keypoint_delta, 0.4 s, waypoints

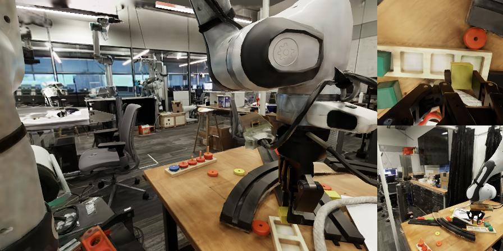R 183 232 305, -5 100 1, 19 0 98, 27. Camera 305, -1 21 98, 100 3 0

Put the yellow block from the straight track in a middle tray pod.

R503518478495500527485500473
